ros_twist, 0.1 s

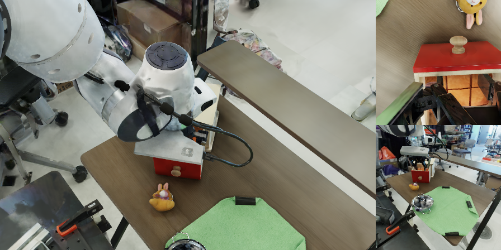R 570 130 83, 14 13 -98, -69 73 -1, 50. Camera 249 -351 817, 39 54 -74, 81 -59 0

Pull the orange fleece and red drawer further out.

twist: {linear: {x: 0.000, y: 0.000, z: 0.000}, angular: {x: 0.00, y: 0.00, z: 0.00}}
gripper: {position: 0.050}
